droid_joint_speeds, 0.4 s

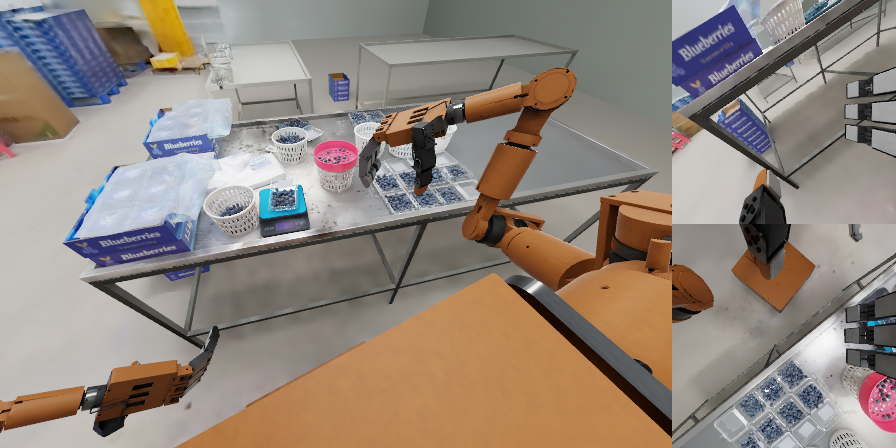R joints 146 -64 -65 -100 61 115 -27, 435 -403 302, -49 -21 -85, -86 30 42, 112, tips -129 -32 146, -221 -159 112, -199 -191 109, -171 -217 97. L joints -86 -76 -117 91 -59 -115 0, 451 383 -80, 91 30 -27, 31 -95 0, 121, tips -131 38 143, -216 178 107, -192 209 104, -161 232 94. Torso joints 627. Base. Head -26 49. Camera 81 -24 676, 60 -29 -75, -43 -90 0

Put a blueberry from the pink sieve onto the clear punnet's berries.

[0.00, 0.00, 0.00, 0.00, 0.00, 0.00, 0.00, 0.02, 0.000, 0.000, 0.000, 0.000, 0.000, 0.000, 0.000, 0.000, 0.000, 0.000, 0.000, 0.000, 0.00, 0.00, 0.00, 0.00, 0.00, 0.00, 0.00, 0.00, 0.000, 0.000, 0.000, 0.000, 0.000, 0.000, 0.000, 0.000, 0.000, 0.000, 0.000, 0.000, 0.000, 0.050, 0.005, 0.054, 0.00, 0.00]
